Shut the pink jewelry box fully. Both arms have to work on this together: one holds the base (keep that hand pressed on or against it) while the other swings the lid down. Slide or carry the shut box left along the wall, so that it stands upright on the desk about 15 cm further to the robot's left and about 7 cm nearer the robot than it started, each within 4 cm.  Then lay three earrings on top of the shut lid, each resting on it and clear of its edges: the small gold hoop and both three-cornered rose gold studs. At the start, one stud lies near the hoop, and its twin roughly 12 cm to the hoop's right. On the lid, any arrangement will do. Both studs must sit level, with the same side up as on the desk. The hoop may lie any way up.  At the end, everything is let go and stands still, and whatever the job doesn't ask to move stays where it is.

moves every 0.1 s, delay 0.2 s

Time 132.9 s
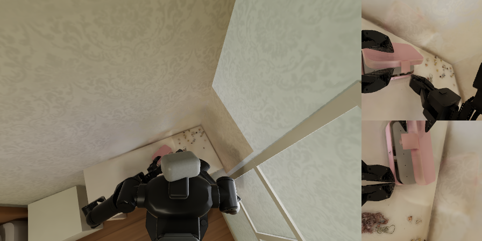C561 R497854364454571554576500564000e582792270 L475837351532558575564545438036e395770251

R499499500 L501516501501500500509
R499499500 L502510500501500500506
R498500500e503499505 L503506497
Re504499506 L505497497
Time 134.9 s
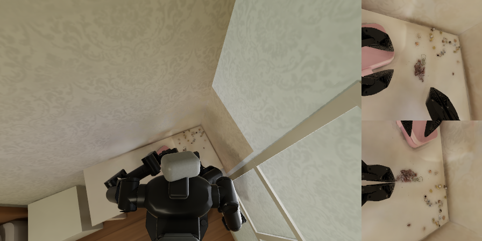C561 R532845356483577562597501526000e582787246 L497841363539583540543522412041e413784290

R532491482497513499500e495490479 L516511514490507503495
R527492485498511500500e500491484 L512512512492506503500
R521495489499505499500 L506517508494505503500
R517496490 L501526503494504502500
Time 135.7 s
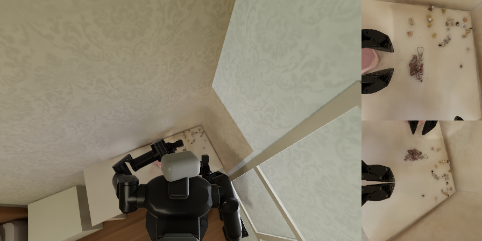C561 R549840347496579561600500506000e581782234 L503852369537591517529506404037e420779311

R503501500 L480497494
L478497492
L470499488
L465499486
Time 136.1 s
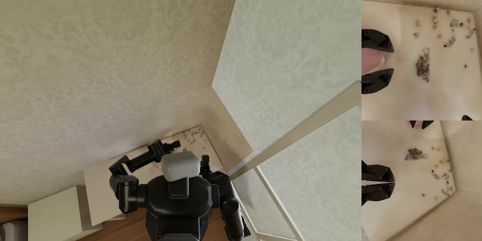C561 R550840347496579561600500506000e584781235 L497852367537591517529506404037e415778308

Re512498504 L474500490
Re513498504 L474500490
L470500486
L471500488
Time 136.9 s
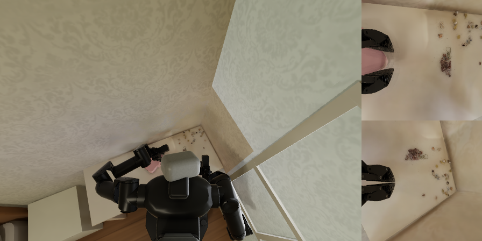C561 R550840347496579561600500506000e587781236 L476850359538591517528506404037e397770296

Re510498503 L478502491
L482502493
L484502494
L486501495
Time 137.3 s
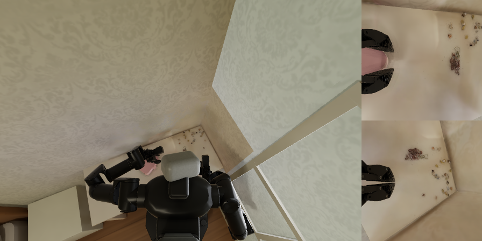C561 R550840347497579561600500506000e589780236 L468850356538591517528506404037e390766290

L489502496
L492501497
L492502496
L492502496
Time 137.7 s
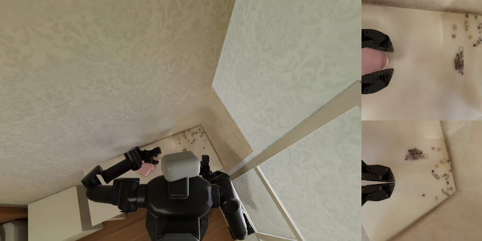C561 R550840347496579561600500506000e589780236 L464850354538591517528506404037e387763288

L492502496
L492502496
L493502497
Re505499502 L495502498
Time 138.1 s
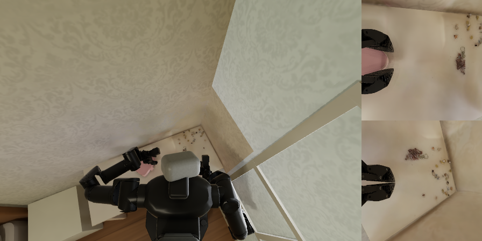C561 R550840347496579561600500506000e589780237 L462850353538591517528506404037e386761287

Re505499502 L496501498
L496501498
L497502498
L498502499
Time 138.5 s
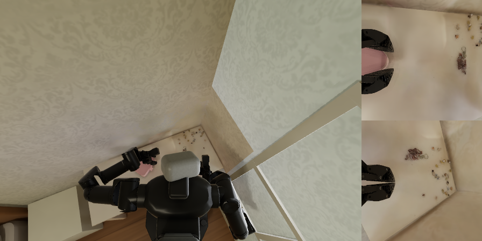C561 R550840347497579561600500506000e590780237 L461850353538591517528506404037e385760286

L498502499
L498502499
L498501499
L499501499
L499501499
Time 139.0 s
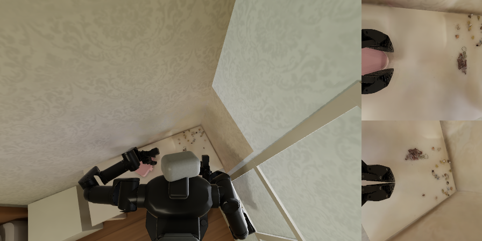C561 R550840347496579561600500506000e590780237 L461850353538591517528506404037e386761286

L499501499
L499501499
L499501499
hold
L504498501
L510494502
L523491508502494498500
L535487514503489495500
L531488512503493494500
L529490516504491494500
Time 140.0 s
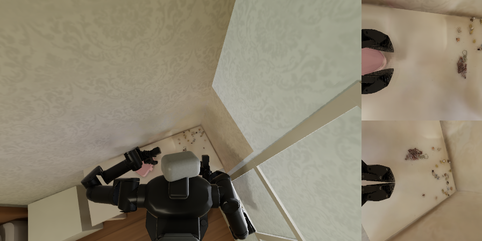C561 R550840347496579561600500506000e590780237 L464849354535592519535506407037e389765287

L530493521504486494500
L529493515503490494500
L527495517503489494495
L529496523504485494495
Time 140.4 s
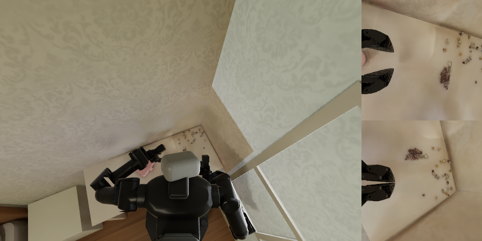C561 R550840347496579561600500506000e590780237 L474847360537588529549507413037e399775286

L527495517503489494500
L526495517503488494500
L527496523504484494500
L527496516503489494500
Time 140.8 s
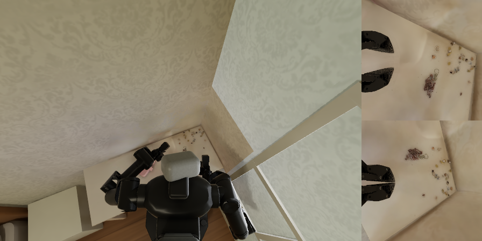C561 R550840347496579561600500506000e590780237 L482847366535585538564508424033e411785284

L525496517503489494500
L527496524504484494500
L526496517503489494500
L523496514502490495495e526506499
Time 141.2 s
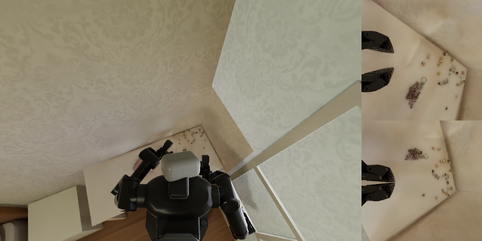C561 R550840347496579561600500506000e590780237 L490848374532582548578507438033e425792282

L518496518503489496495e525504500
L522494517503490495500
L515494515503492496500
L513496511502493496500
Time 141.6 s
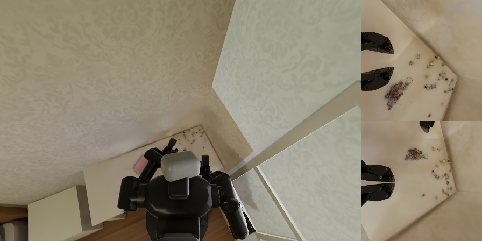C561 R550840347496579561600500506000e590780237 L499848379528579555586504450029e438795280

L510496511502493497500e507500503
L510496509502494497500e503500505
L506495511503496498500
L506495509502497498500
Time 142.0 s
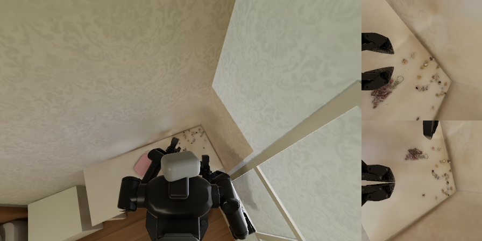C561 R550840347496579561600500506000e590780237 L503848382525577559591502459029e444795280

L508494508502497498500
L506494509502496498500e499499506
L506494509502496498500e495499508
L503495509502497499500
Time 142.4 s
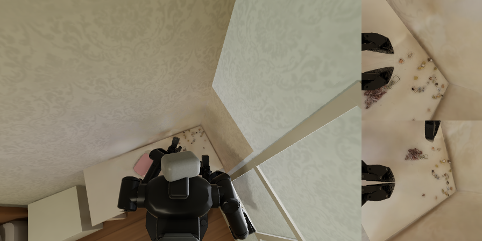C561 R550840347496579561600500506000e590780237 L505848383524576561593501463029e446795280

L503494507
L503494506
L502494506
L502494506
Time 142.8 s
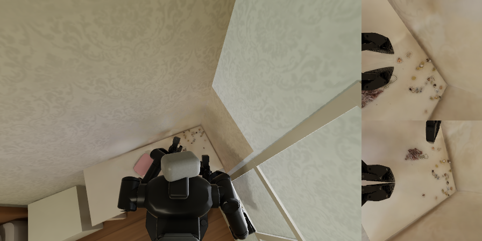C561 R550840347496579561600500506000e590780237 L506848384522576561594501465029e445795282

L502493506
L502493505
L502495504
L501497503
L500498502
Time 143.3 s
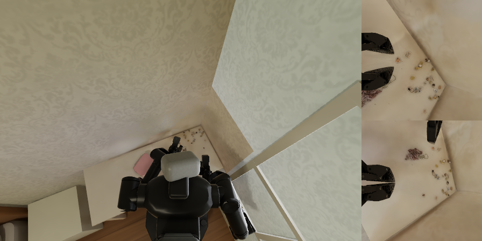C561 R550840347496579561600500506000e590780237 L506848385522575562594500466029e445795282

hold
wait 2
L503511509
L507522517
L506527514
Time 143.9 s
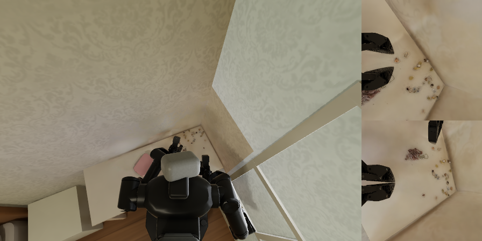C561 R550840347496579561600500506000e590780237 L507847386523574563594500466029e445795283

L505525509e492497516
L502518504e488497514
L496512502
L498506500501500501479
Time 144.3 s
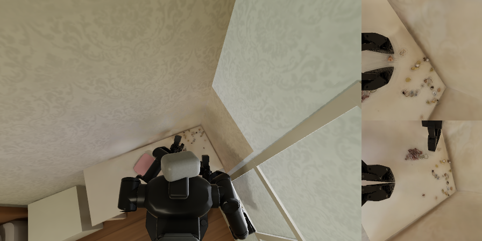C561 R550840347496579561600500506000e590780237 L509856392523574563594499466029e445794288

L499503499500500500479
L499503498499501501484
L499503498499501501495
L498503498500500501495
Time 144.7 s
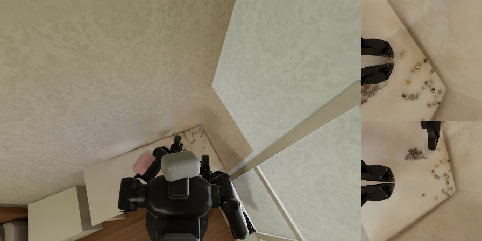C561 R550840347496579561600500506000e590780237 L509857393523574563594500466013e443794289

L498503498500500500495
L499494498
L499486498
L497473498e490498505
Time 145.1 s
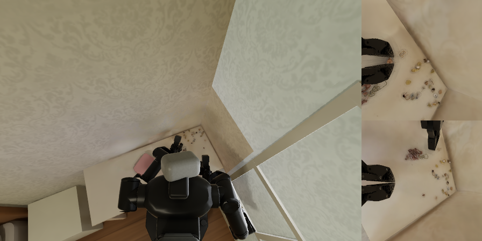C561 R550840347496579561600500506000e590780237 L509857392523574563594500466013e443794289

L494465497e487498505
L494475501
L499488503
L500498502
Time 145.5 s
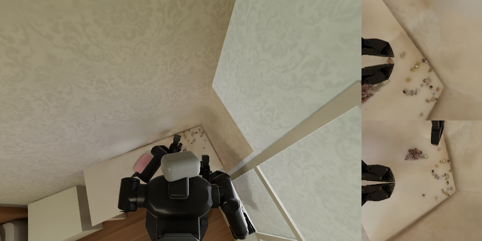C561 R550840347496579561600500506000e590780237 L507848390523575562594500466013e440793290

L500498502
L500498502
L500498501
L489492493500498500490
L478485485500496500490
L483490488
L482493487500498500490e483499489
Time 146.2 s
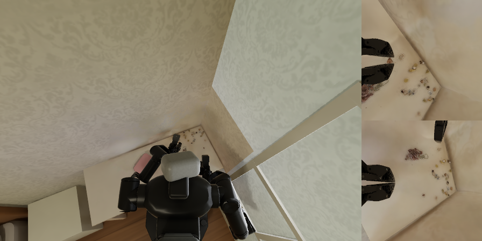C561 R550840347496579561600500506000e590780237 L504844389522574563595500467013e438793289

L476491483500497500490e477498485
L468490480500496501490
L480493486
L479497485500498500490
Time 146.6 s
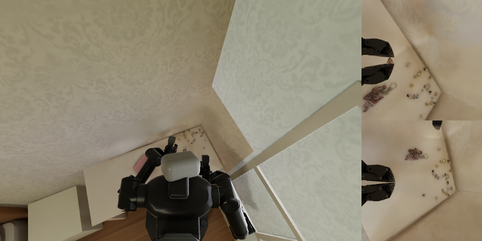C561 R550840347496579561600500506000e590780237 L496840383519574564596500471013e432793282

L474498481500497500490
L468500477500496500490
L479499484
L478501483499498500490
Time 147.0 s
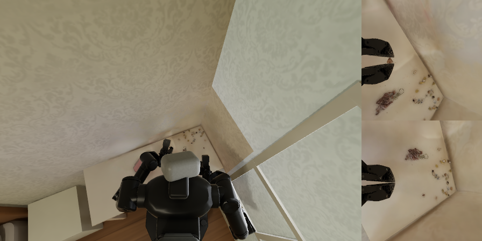C561 R550840347496579561600500506000e590780237 L487838376517574565597500475013e426792274

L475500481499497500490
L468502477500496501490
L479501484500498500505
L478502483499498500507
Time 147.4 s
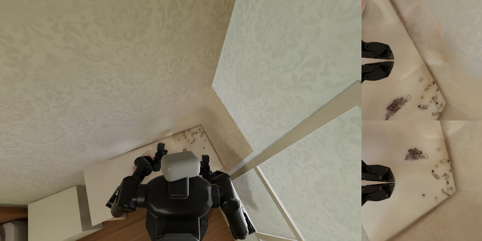C561 R550840347496579561600500506000e590780237 L477838369514574566598500479001e419789265

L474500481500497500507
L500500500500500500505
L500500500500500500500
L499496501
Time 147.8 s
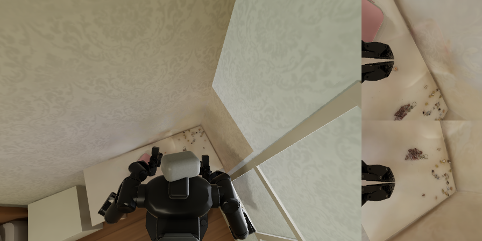C561 R550840347496579561600500506000e590780237 L469838363512574566598500482004e413785256

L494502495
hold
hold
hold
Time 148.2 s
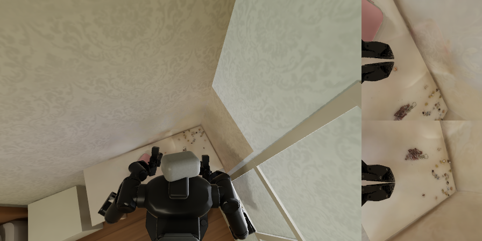C561 R550840347496579561600500506000e590780237 L469838363512574566598500482004e413785257

L506507500500503500511
L510512500500506500511
L507510500499505500509
L506508501499504501515
L507509502500505500513
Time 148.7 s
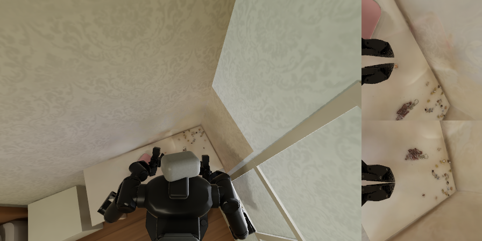C561 R550840347496579561600500506000e590780237 L471840363515574566598500478013e412785258

L507510501500505500509
L504508500500504501500
L505506501500503500500
L504505501500503500500
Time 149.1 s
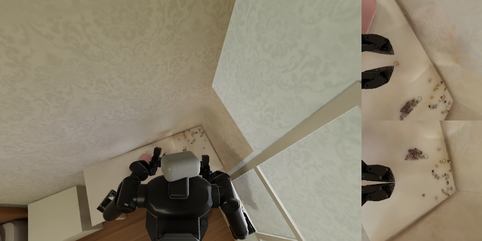C561 R550840347496579561600500506000e590780237 L474844364519574564596500472025e410785260

L503505501499503501500
L503504501
L504504501500502500500
L504504500
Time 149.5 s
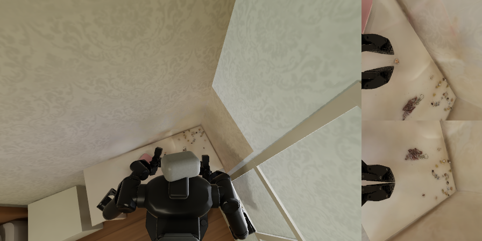C561 R550840347496579561600500506000e590780237 L475846364521574563595500468026e410785262

L501502500
hold
hold
hold
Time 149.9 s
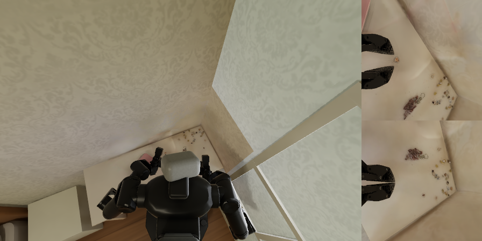C561 R550840347496579561600500506000e590780237 L476847364522574563594500467026e411785262

L502506506500495500500
L504511511500489500500
L509518514500484499500
L510522516500482499500
L508520510499488499500
L506515504499495499500
